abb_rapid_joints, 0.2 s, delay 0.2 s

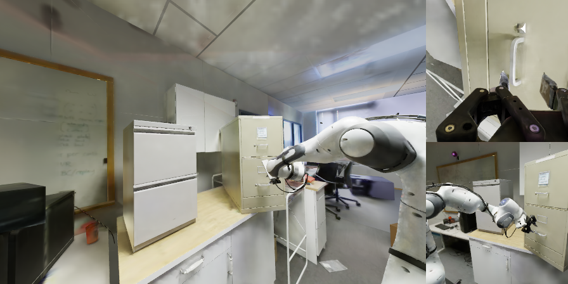R joints -16 -6 -16 -128 11 170 75, 567 -375 281, 66 -35 -67, 58 -33 74, 47. Camera 46 496 545, 82 -58 2, -58 -82 -3
MoveAbsJ [-16.3,-5.7,-16.3,-127.9,11.3,170.2,74.8], vmax, fine, tool0;
g_MoveTo 46.9;

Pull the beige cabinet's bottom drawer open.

MoveAbsJ [-14.6,-3.4,-17.5,-127.2,16.7,171.4,68.9], vmax, fine, tool0;
g_MoveTo 46.5;
